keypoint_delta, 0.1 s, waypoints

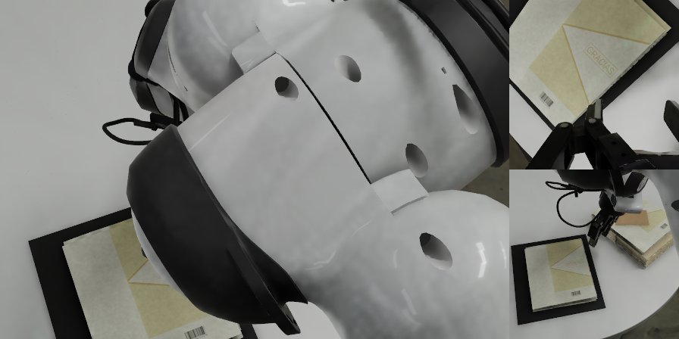R -35 926 548, -25 95 -16, 40 25 88, 61. Camera 1032, 0 84 55, 100 0 0

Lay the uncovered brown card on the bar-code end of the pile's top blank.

R499497511546514496490495523
